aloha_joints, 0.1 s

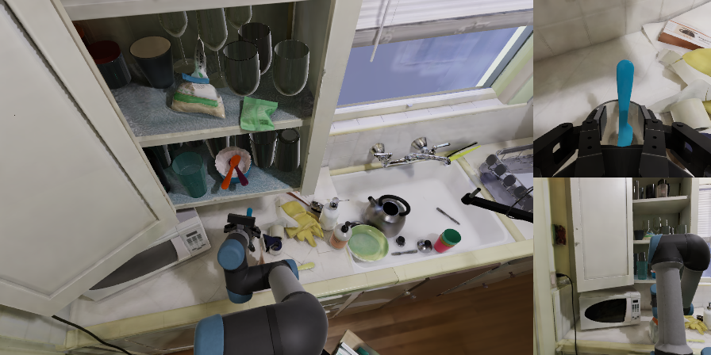R joints -220 -67 126 -190 -102 16, 517 -324 135, 37 -58 -73, -86 -51 -4, 36. Camera 146 -5 1152, 36 -44 -82, -77 -64 0
[-3.839, -1.177, 2.196, -3.324, -1.776, 0.279, 0.43]

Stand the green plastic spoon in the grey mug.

[-3.836, -1.213, 2.211, -3.302, -1.777, 0.282, 0.43]
